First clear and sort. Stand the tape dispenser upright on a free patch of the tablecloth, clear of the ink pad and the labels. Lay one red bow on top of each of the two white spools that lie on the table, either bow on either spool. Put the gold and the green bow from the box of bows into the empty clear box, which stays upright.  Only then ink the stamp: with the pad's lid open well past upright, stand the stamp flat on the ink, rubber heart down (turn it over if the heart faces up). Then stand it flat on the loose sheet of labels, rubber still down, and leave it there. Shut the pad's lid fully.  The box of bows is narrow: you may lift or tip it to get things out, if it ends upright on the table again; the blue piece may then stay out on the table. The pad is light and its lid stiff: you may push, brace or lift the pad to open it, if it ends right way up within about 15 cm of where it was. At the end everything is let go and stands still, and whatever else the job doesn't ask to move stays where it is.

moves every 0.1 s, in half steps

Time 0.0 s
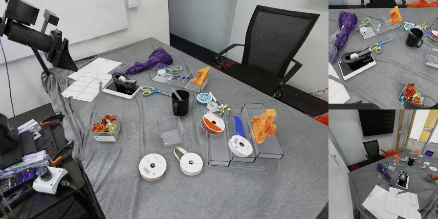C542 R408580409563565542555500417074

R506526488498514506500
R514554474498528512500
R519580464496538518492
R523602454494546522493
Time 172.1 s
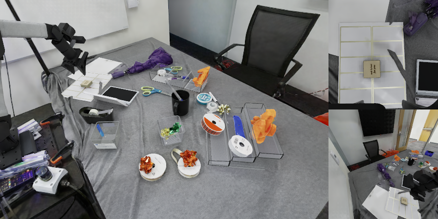C542 R377623467513592538595500468068

R525498440504500500500
R525482448512498498500
R531470435518498496500
R527470450516498496500
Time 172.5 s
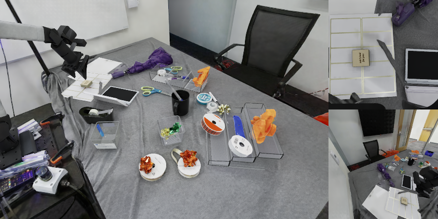C542 R383621456515590541594500466068

R531472453518498494500
R529480452516496494500
R529486432514496496500
R525490446510498498500
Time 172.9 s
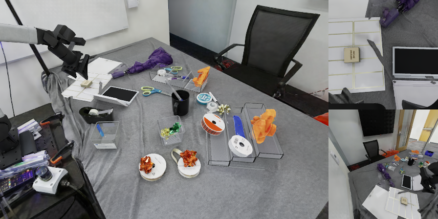C542 R389617447519586547593499464068

R529492448514498496495
R527500448514496496495
R529510432514494498500
R525508446510496498500
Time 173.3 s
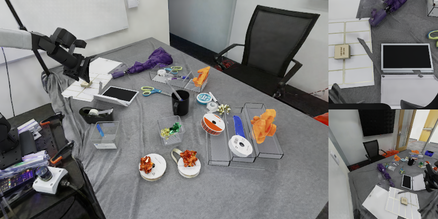C542 R396616437522582552592500462063

R527510452512494498494
R527516452514492496494
R527524444516492498500
R523522450512496498500
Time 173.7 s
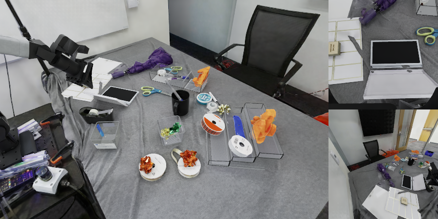C542 R402618428524579557592501460057

R519516462512494496494
R512512476512492496494
R508510476512492498500
R510512474508494498500
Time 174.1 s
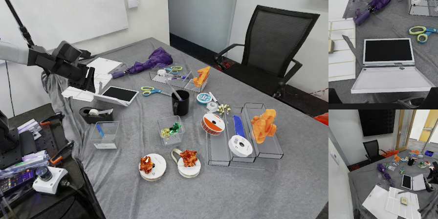C542 R407619422526575560592501460051

R504512478506494498500
R498512486506492500500
R494512488506494500500
R496512488506494502500
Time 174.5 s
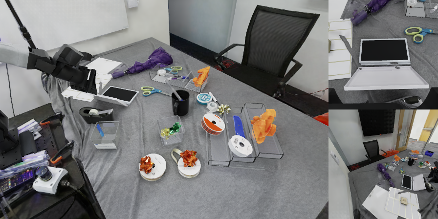C542 R409620420527573563592500460051

R496514486504496502500
R496512486504496502500
R492514490
R486514494
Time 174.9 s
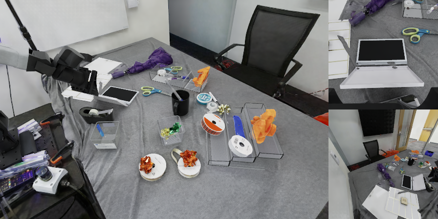C542 R411620418527572564592500460051

R484514496502496504500
R484514498
R484514498
R484512498
